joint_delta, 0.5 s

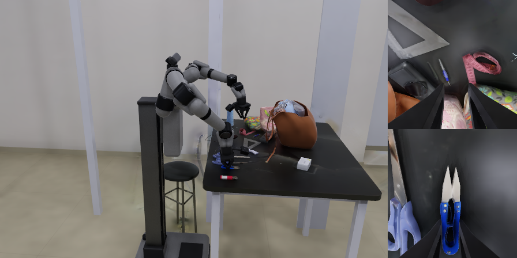R joints -74 67 -100 -109 114 32 17, 338 -212 18, 9 25 -96, 8 -97 -25, 18. L joints -33 86 -28 -138 -23 -16 -80, 429 234 139, 14 10 -99, -57 82 0, 26. Torso joints 702. Base. Camera 302 -1802 796, -8 94 -34, 100 9 0

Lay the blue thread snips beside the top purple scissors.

R499497501500500495500482 L500500500500500500500499 B500500500
